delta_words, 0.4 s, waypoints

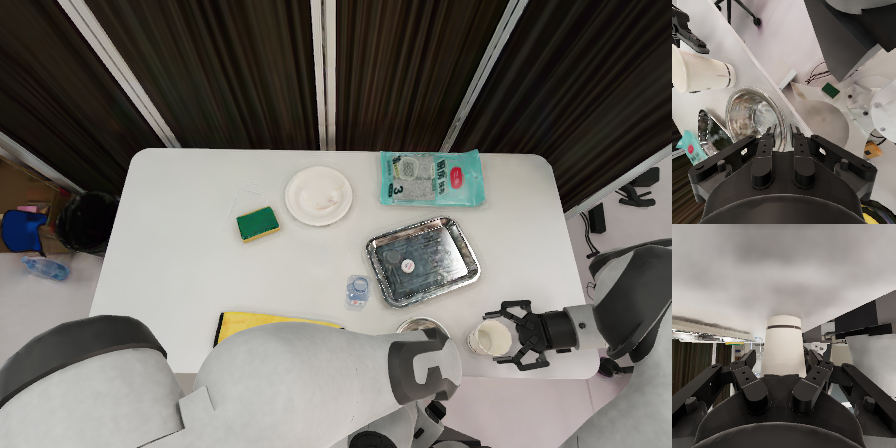R 347 838 82, -93 34 -9, 9 0 -100, 81. L 156 857 20, 31 89 35, -60 46 -66, 22. Camera 896, 1 92 39, 100 -1 0

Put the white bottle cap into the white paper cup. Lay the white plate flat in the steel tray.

R left 1 near 1 tipaway 0 open 4 L left 1 up 2 away 1 tipaway 0 open 20
